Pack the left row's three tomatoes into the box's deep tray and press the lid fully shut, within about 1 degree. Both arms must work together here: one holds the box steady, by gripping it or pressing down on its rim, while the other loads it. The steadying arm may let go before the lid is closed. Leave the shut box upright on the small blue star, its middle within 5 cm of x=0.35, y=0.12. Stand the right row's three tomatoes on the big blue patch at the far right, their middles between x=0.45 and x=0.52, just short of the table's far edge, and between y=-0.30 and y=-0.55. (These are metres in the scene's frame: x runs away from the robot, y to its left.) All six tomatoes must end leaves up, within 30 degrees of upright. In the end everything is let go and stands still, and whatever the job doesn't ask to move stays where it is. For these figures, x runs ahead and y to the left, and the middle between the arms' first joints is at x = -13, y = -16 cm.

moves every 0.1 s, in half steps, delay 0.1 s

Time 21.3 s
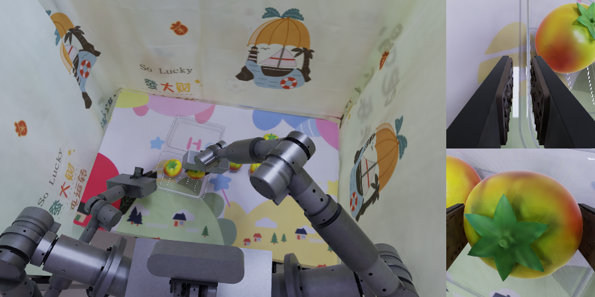C566 R480784353467594512594534496070e537634308 L442784351541572556591468475012e377750225

R490530503
R492522501
R496512500
hold
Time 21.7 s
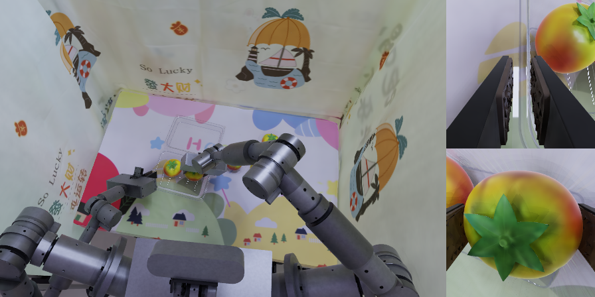C566 R479788353467594512594534496070e536637309 L442784351541572556591468475012e377750225

hold
hold
hold
R500500500500500500514
R500498500500500500509
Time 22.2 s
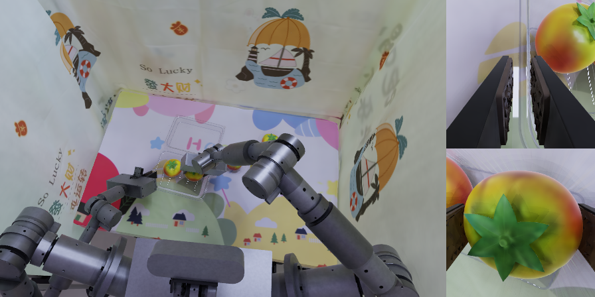C566 R479788354467594512594534496076e536637309 L442784351541572556591468475012e377750225

R508476497
R517454494
R527426493
R535408492500502500500
